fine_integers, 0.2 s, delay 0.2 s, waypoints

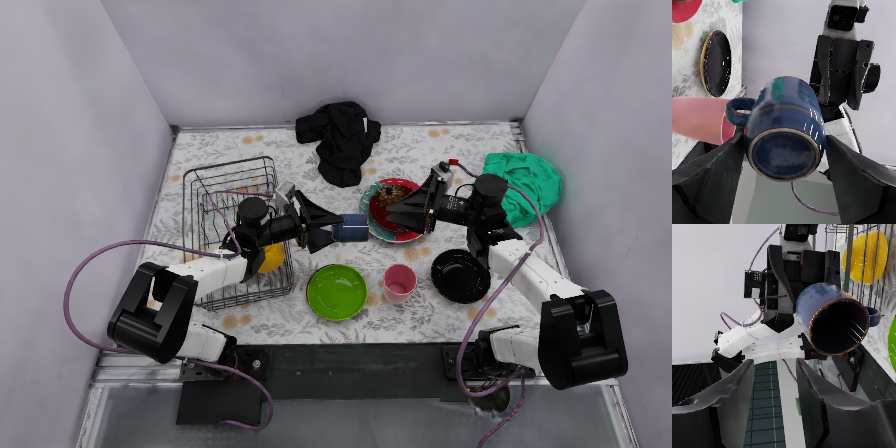R 258 -83 265, 32 94 -8, -1 -8 -100, 35. L 261 38 201, 37 -92 -13, 13 -9 99, 64. Camera -181 17 960, 51 2 -86, 0 -100 -3
25836,-8350,26491,-16336,2601,-2565,3457,26067,3755,20051,16605,3913,2205,6433

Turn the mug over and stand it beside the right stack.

25776,-8432,26311,-15970,2416,-2457,3584,25472,3873,22949,15604,2489,2559,2309
